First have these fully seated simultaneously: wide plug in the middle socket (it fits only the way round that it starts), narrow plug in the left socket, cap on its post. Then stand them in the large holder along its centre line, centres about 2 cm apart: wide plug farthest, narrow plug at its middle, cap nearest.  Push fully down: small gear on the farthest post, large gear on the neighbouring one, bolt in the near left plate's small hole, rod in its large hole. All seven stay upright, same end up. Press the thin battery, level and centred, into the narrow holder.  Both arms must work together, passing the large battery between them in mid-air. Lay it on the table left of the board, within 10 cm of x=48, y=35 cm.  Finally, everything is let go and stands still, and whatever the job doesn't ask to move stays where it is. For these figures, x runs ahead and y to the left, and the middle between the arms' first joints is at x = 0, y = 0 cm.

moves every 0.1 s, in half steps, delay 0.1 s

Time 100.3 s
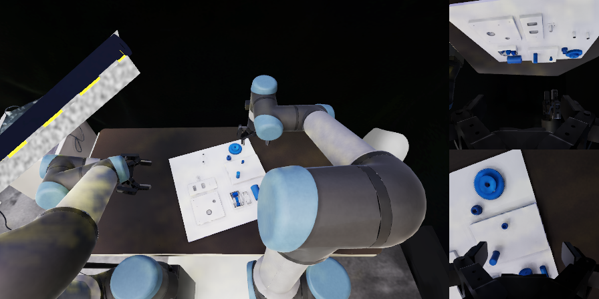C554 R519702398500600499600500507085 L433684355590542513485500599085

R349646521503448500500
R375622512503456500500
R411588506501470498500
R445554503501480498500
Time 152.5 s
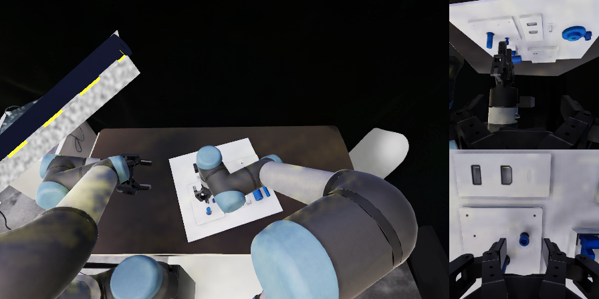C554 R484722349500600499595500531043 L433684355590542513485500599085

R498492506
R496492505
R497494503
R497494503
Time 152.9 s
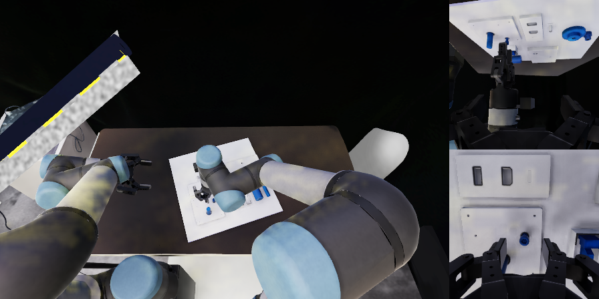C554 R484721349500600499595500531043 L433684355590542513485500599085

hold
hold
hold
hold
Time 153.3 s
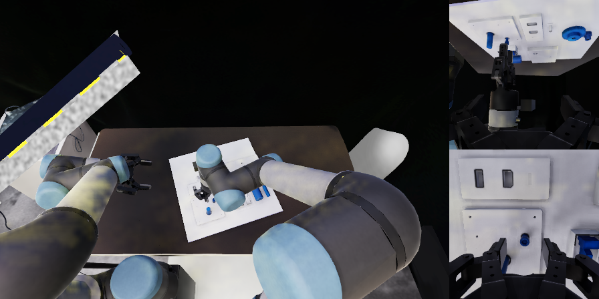C554 R484720350500600500595500531043 L433684355590542513485500599085

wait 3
R520502507
R572500527
R642498546
R709498556
R750498548
R704500534
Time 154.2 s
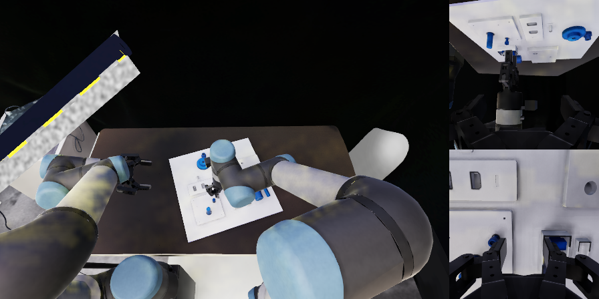C554 R501720356500600500595500531043 L433684355590542513485500599085

R690502516
R648504504
R605504500
R566504496
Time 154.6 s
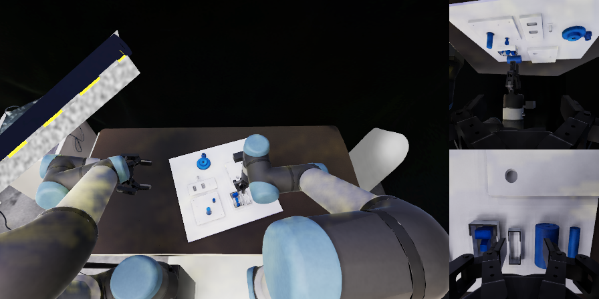C554 R523719358500600500595500531043 L433684355590542513485500599085

R537504497
R518502497
R510502498
R507502498
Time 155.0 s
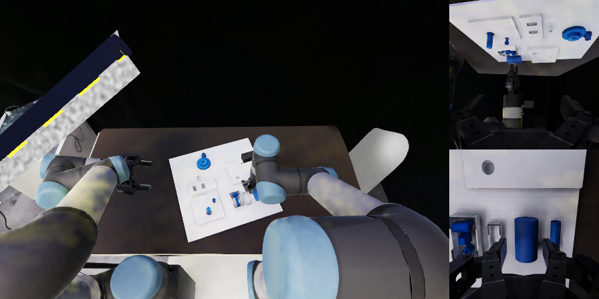C554 R527720358500600500595500531043 L433684355590542513485500599085

R504502498
hold
hold
hold
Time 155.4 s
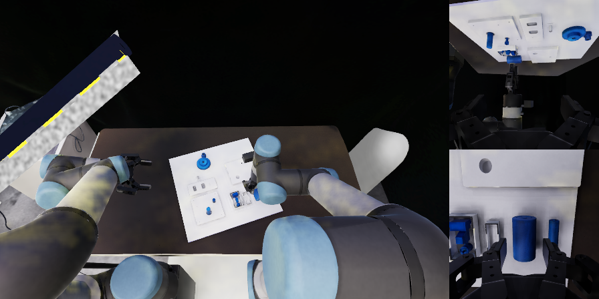C554 R528720358500600500595500531043 L433684355590542513485500599085

hold
R499514502
R497540503
R497552503
R497546500
R497534500
R498520499
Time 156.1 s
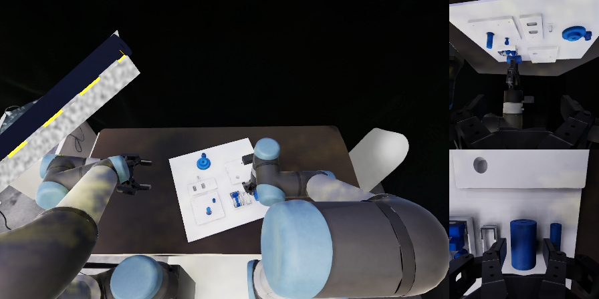C554 R528724358500600500595500531043 L433684355590542513485500599085

R498512499
R498506499
R498504499
R498502499
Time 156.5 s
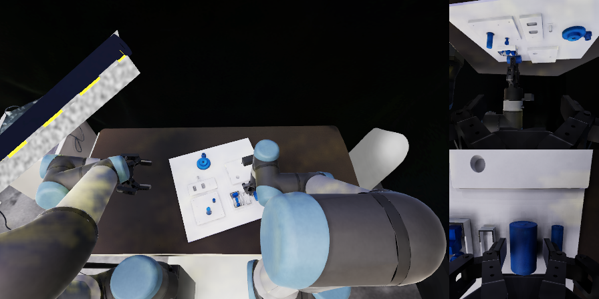C554 R528726358500600500595500531043 L433684355590542513485500599085

hold
hold
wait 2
R500500500500498500460
R500500500500498500460
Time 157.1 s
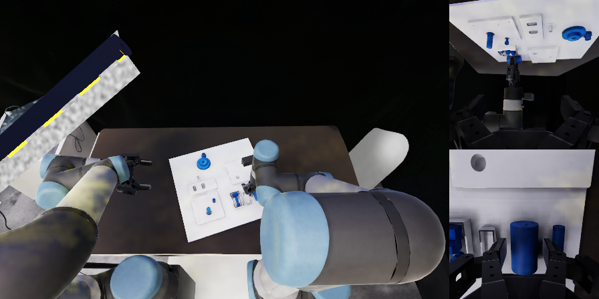C554 R527726358500600500595500531043 L433684355590542513485500599085

R500500500500498500460
hold
R500500500500500500470
R500500500500500500470
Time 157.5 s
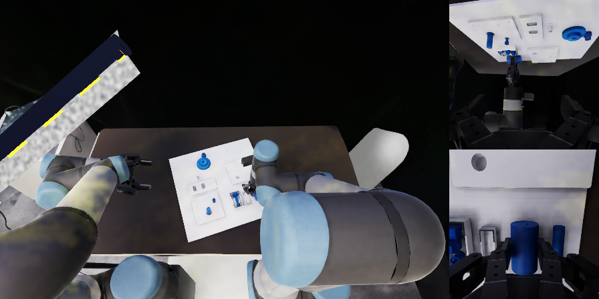C554 R527726358500600500595500532030 L433684355590542513485500599085

R500470500500500500470
R500440500
R500440500
R500450503
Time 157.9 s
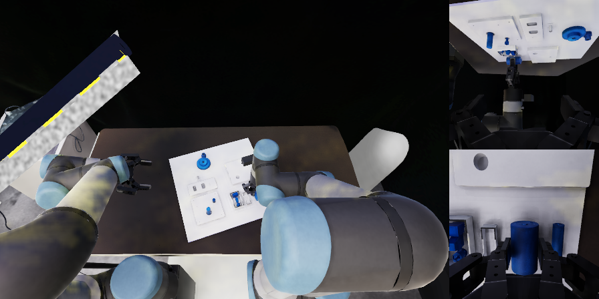C554 R527724358500600499595500532030 L433684355590542513485500599085

R500468503
R499482504
R499488504
R499492504
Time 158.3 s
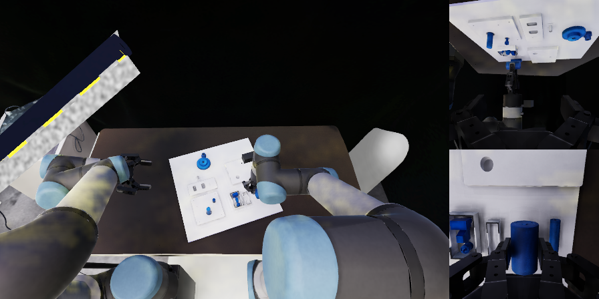C554 R527720357500600499595500532030 L433684355590542513485500599085

R499494504
R500496503
hold
hold
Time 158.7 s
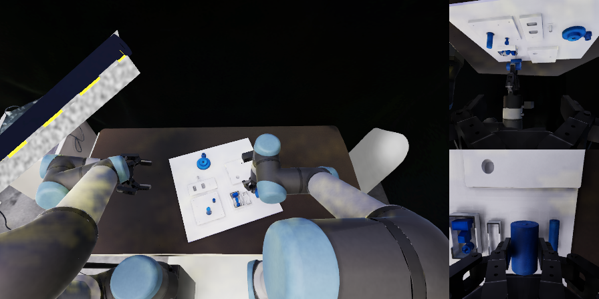C554 R527719358500600500595500532030 L433684355590542513485500599085

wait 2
R489500504500502503490
R454494514502504513490
R403484525505510528490
R340470535505514546490
R282452538502518562490
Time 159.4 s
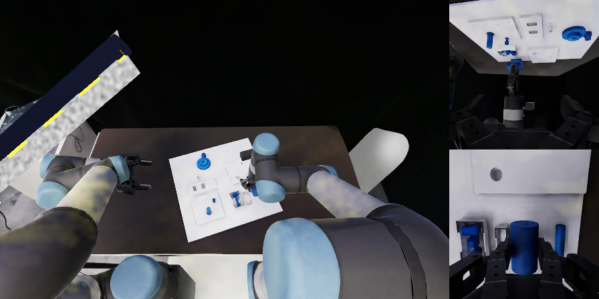C554 R520718360493600502595506530030 L433684355590542513485500599085

R233432531497518576490
R282442520495514561490
R264424507489512566490
R255410490482510568490
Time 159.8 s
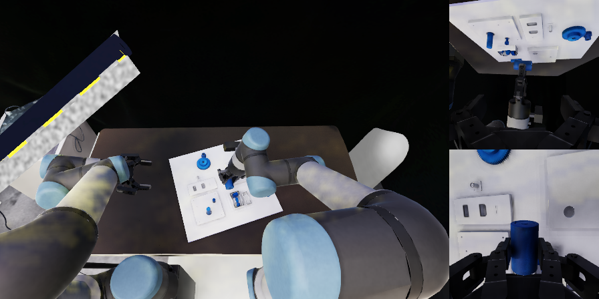C554 R492710364466594503592532523030 L433684355590542513485500599085

R307426487483508554490
R298414473478506557490
R309410462475502555490
R322410457473500551490
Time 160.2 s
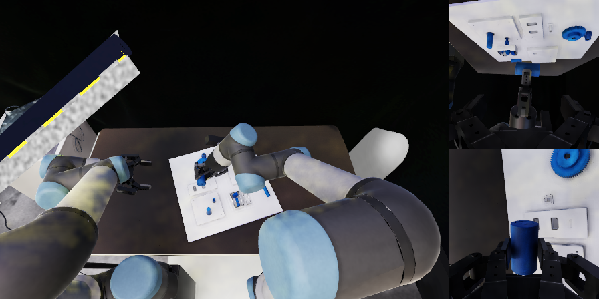C554 R467700362444583498582555516030 L433684355590542513485500599085

R356424460477500543490
R401446469483498530490
R441468479489500517490
R468484489492500509490
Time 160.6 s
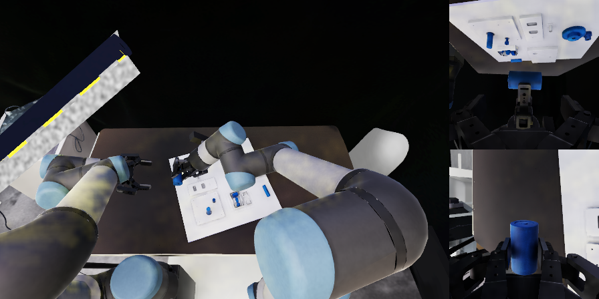C554 R451691358431572491571569511030 L433684355590542513485500599085

R484494494
R493500496
R496502499
hold
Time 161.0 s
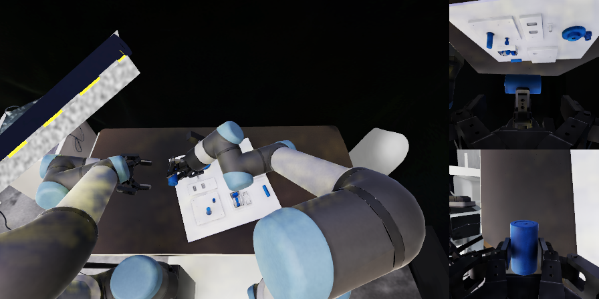C554 R449691357430571490570571510030 L433684355590542513485500599085

hold
hold
hold
hold
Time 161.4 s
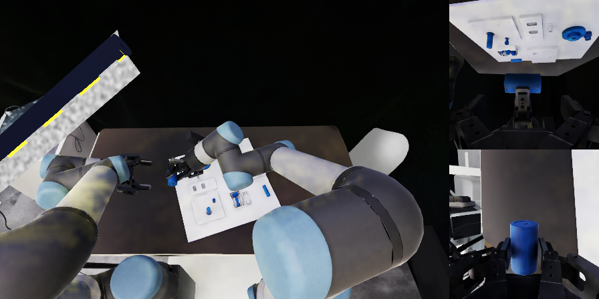C554 R449691357430571490570571509030 L433684355590542513485500599085

L503502503
L510508506
L519516511
L532526514500500503500
L547532516
L558536515
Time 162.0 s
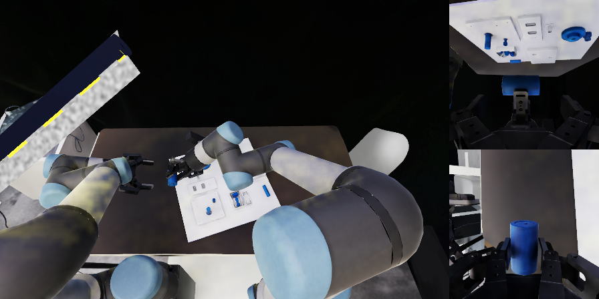C554 R449691357430571490570571509030 L435685356589543513485500599085

L566536511
L570534507
L572528501
L566522496500500497500
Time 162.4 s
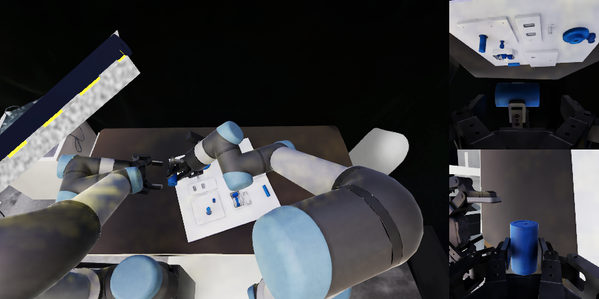C554 R449691357430571490570571509030 L442689358589544513485500599085

L559516492
L545510491
L531506492
L518504494
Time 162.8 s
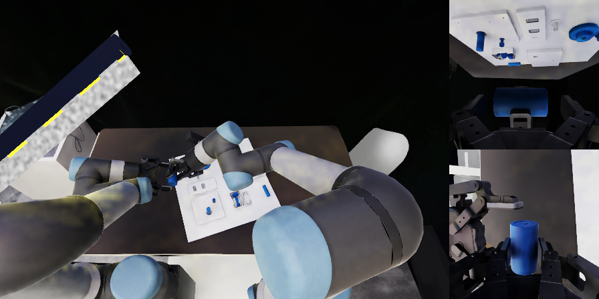C554 R449691357430571490570571510030 L449692357589543513485500599085

L511502496
L507502498
L504502498
hold
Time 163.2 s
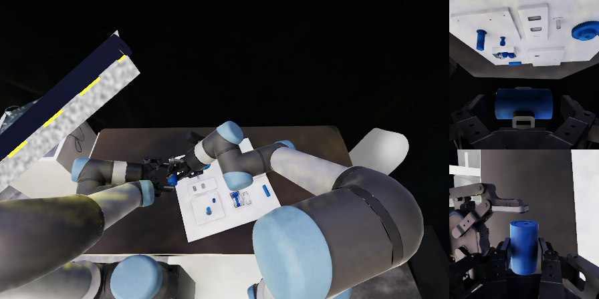C554 R449691357430571490570571510030 L451692357589543513485500599085

hold
hold
hold
hold
L499498502500500500460
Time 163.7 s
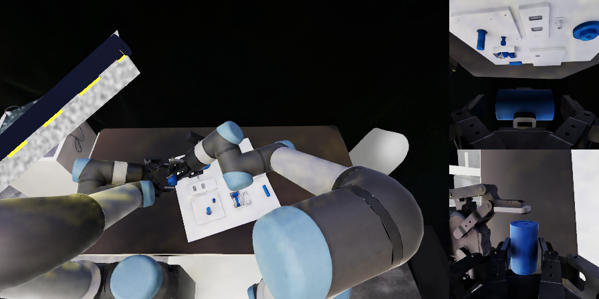C554 R449691357430571490570571510030 L451692357590543513485500599085

L499498502500500500460
L499498502500500500460
hold
L499498502501500498460
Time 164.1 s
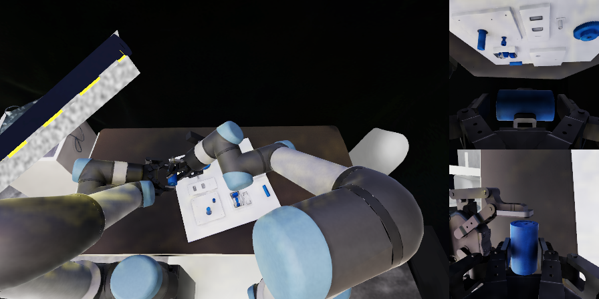C554 R449691357430571490570571510030 L451692357590543513486501599063

L499498502501500498460
L497500503501500498460
L497500503500500500460
L497500503500500500460
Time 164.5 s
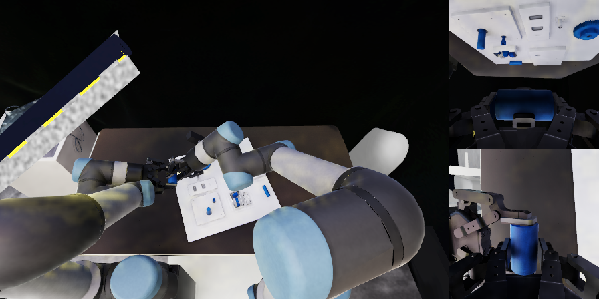C554 R449691357430571490570571510030 L451692357590542513486500599058

L496502505
L496502505
L496502502
L496502502
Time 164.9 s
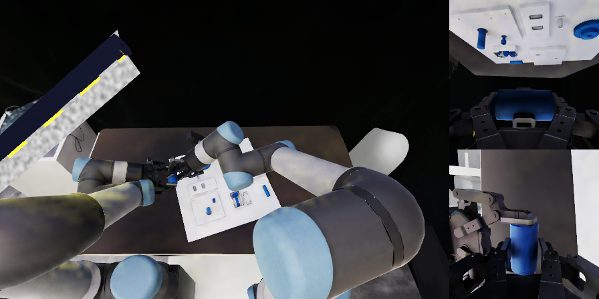C554 R449691357430571490570571510030 L451692357590542512486501599058

L496502502
R500502500500498500514 L496502502
R500502500500498500511 L495502503
R500502500500498500511 L495502503
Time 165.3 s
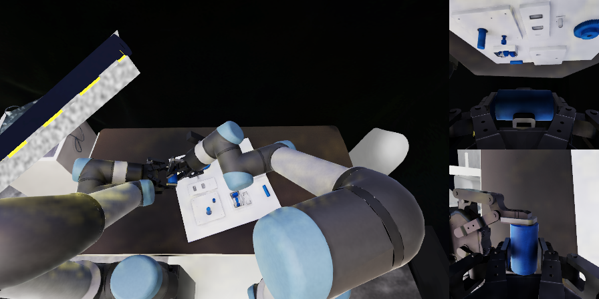C554 R449691357430571490570571510030 L451692357590542512486501599058

R500502500500500500511 L495502503
R517484501500500500507 L496502502
R535466506
R550448508
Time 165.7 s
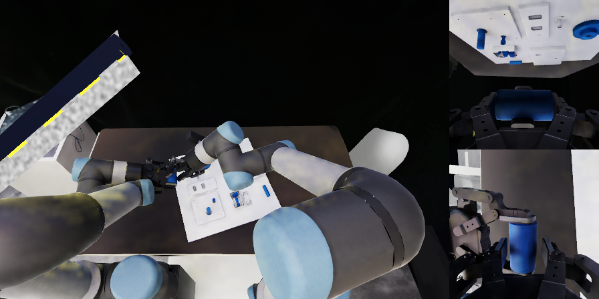C554 R450690357430571490570571510041 L451692357590542513486500599058

R560438509
R549448507
R535462506
R520476504
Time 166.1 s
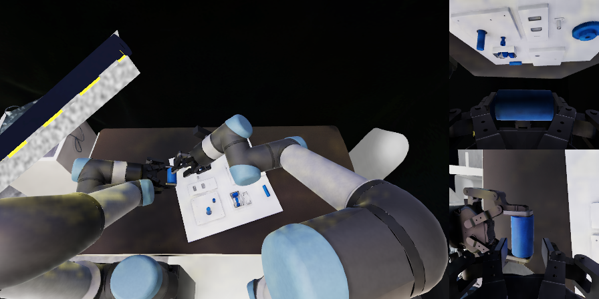C554 R456684358430571489570571510041 L450692357590542513486500599058

R509486502
R504492501
R502494501
hold
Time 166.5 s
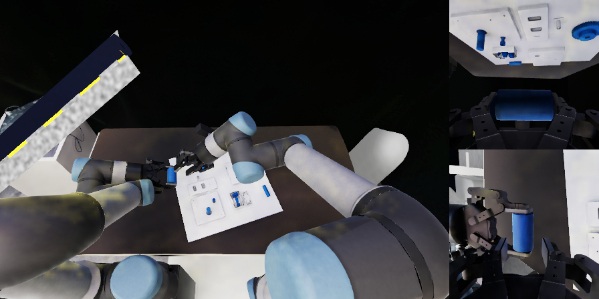C554 R458682358430571489570571510041 L450692357590542513486500599058

hold
hold
hold
hold
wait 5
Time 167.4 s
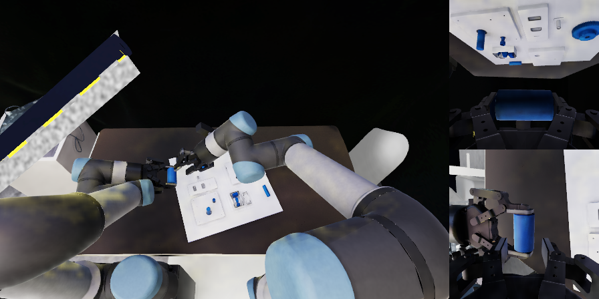C554 R458682359430571490570571510041 L450692357590542513486500599058

hold
R510512503503500497500
R541538516509500486500
R591576532516500474500
R652616547523500457500
R712650553529498441500
R681626543523498448500
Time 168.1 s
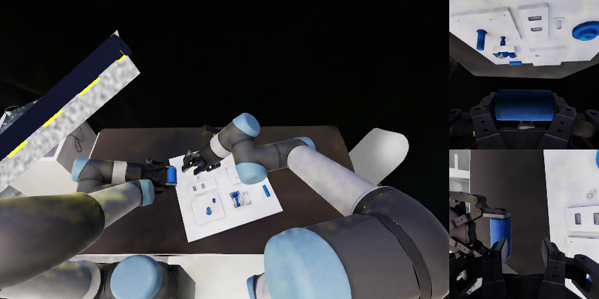C554 R467689362437577494576563514041 L450692357590542513486500599058

R717636534522494440500
R746638519518490432500
R702610508512492445500
R728610493508488438500
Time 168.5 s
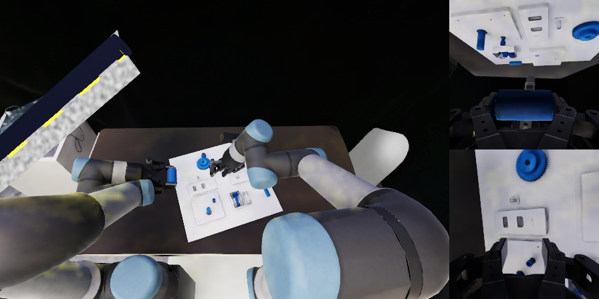C554 R496708367461592502590537522041 L450692357590542513486500599058

R735602476503488437500
R688578475501490449500
R689572465497488448500
R668558462495488454500
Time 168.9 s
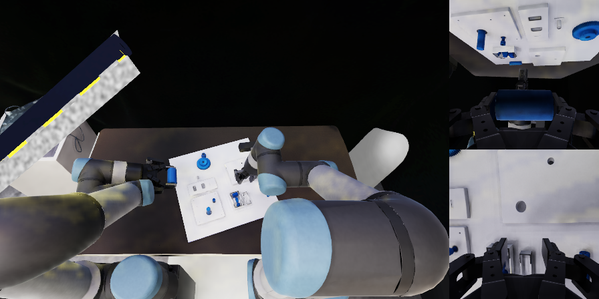C554 R518718366481598503595517527041 L450692357590542513486500599058

R639544463493490462500
R598530470493494474500
R561518481496496483500
R534510487498498490500
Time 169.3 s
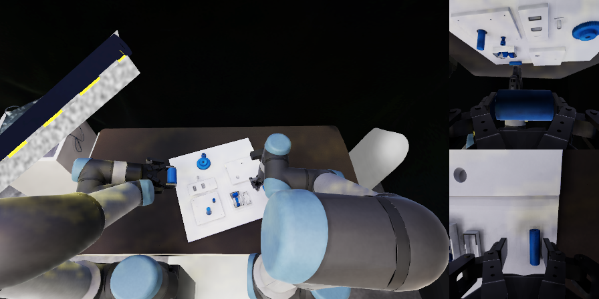C554 R535723362497600501595502530041 L450692357590542513486500599058

R518506491
R510504495
R507502495
R503502497
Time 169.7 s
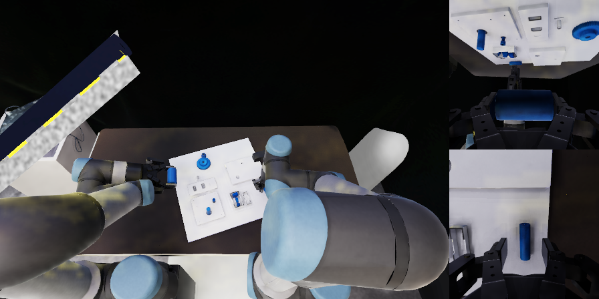C554 R537724361500600500595500531041 L450692357590542513486500599058

hold
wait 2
L499504504500500503490
L495516509498500509490
L489534519495502519490
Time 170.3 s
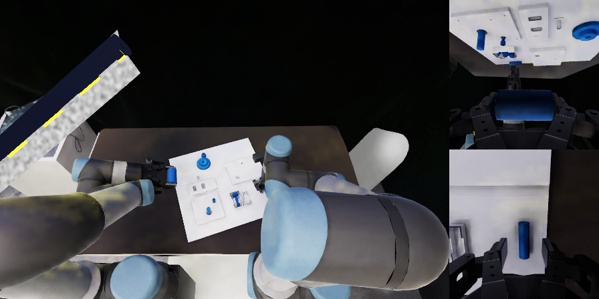C554 R538724361501600500595499531041 L450692357590542513486500599058

L479558532491504532490
L467578545487504544490
L455598556485504555490
L440610568481504565490
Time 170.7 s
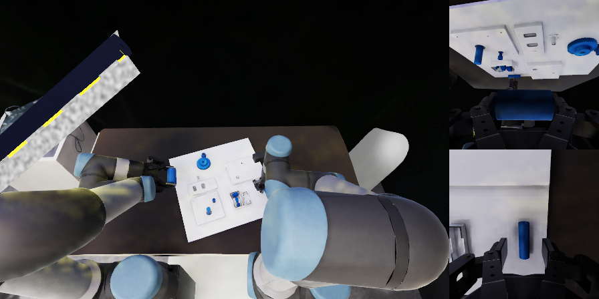C554 R538724361501600500595499531041 L448698360584553510487502599058

L426618579482504574490
L412618586483504580490
L400612594484504584490
L392602600487502586490
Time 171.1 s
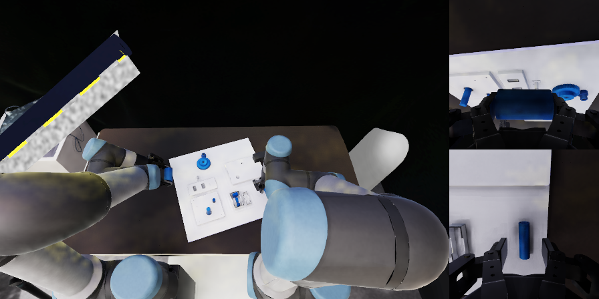C554 R538724361501600500595500531041 L440712369566575504488505599058

L387588603490502586490
L387574606494500584490
L392558603495500580490
L400542596499500572490
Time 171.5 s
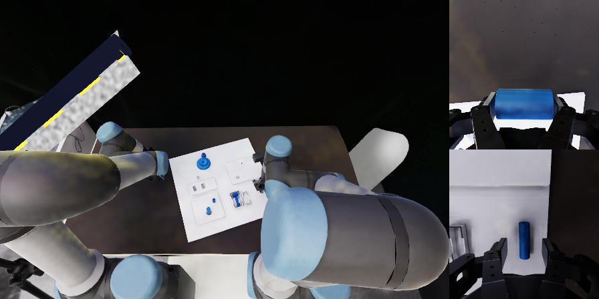C554 R538724361501600500595500531041 L427723380535594500487505599058

L414528587500500562490
L430518574500500552490
L448510556502500538490
L466506537501498524490
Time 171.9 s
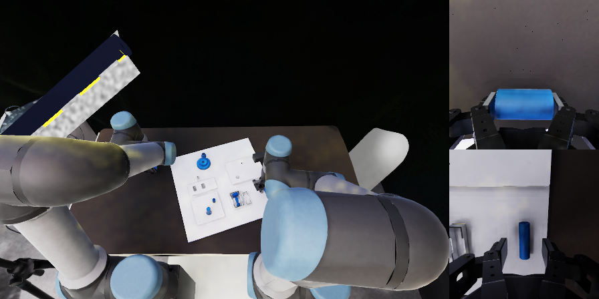C554 R538724361501600500595500531041 L416727391509600500486502599058

L481504523501498514490
L490504512501498508490
L496504507
L499502504
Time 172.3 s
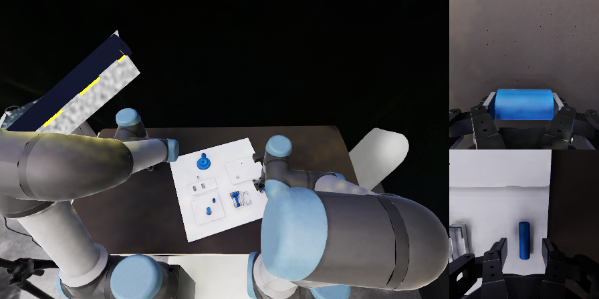C554 R538724361501600500595500531041 L413728394501600500486500599058

L499502504
hold
hold
hold
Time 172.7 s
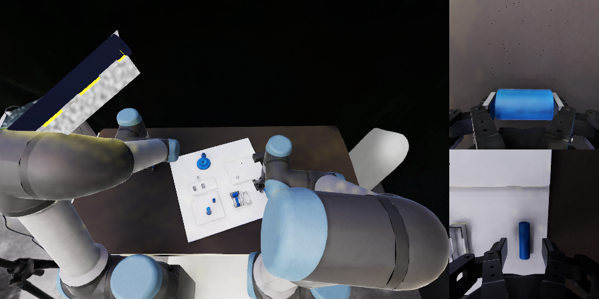C554 R538724361501600500595500531041 L413728394500600500485500599058

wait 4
L501502498
L501504498
L501506498
L501508498
L500510497
L500510497
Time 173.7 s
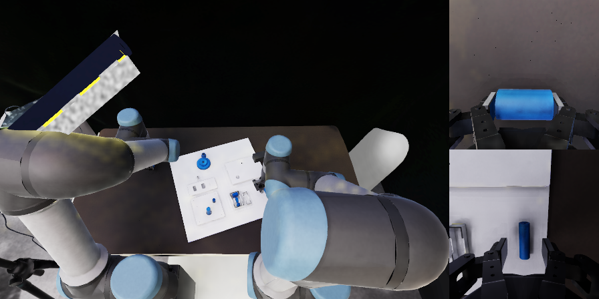C554 R538724361501600500595500531041 L413728395500600501485499599058

L501510496
L501508496
L501508496
L501508496
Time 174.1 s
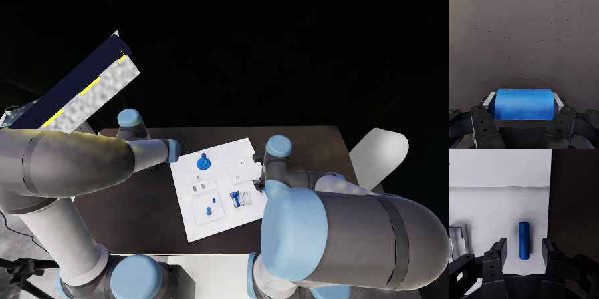C554 R538724361501600500595500531041 L413729395500600501485499599058

L501508496
L501508496
L501508496
L501508496
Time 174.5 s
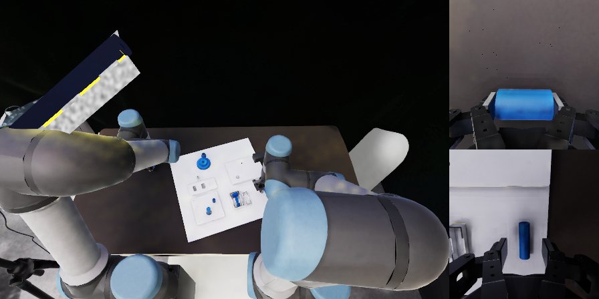C554 R538724361501600500595500531041 L413730395500600501485499599058

L501508496
L501508496
L501508496
L501506496
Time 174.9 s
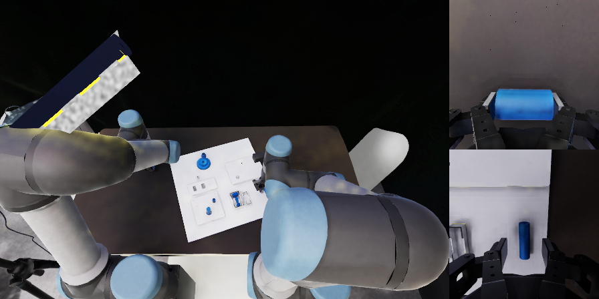C554 R538724361501600500595500531041 L413730395500600501485499599058

L501506496
L501506496
L501508496
L501508496
L500508497
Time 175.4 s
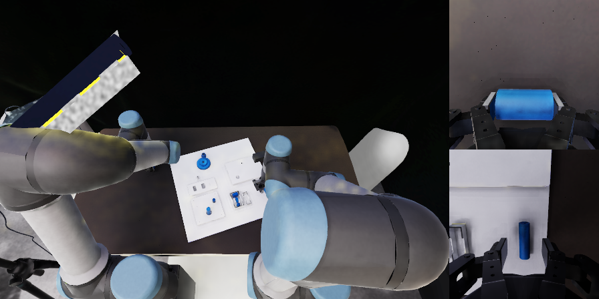C554 R538724361501600500595500531041 L413731395500600500485500599058

L500506497
L500500500
hold
L500498500
L500496497
L500494497
L500492500
L500492500
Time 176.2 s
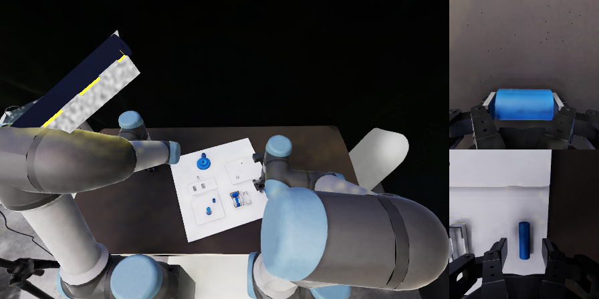C554 R538724361501600500595500531041 L413731395500600500485500599058

L500494500
L499492502500500500517
L500492503500500500517
L500492503503500500517
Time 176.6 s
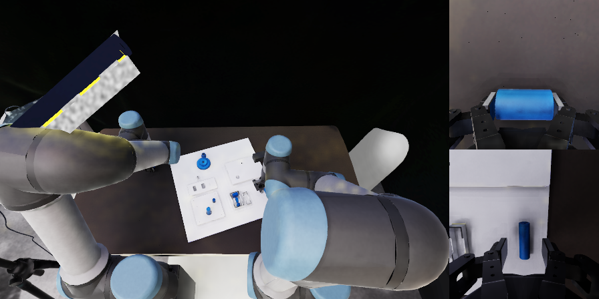C554 R538724361501600500595500531041 L413731394500600500485500599058

L500494503503500500517
L499456502503500500517
L500420500500500500505
L498384499
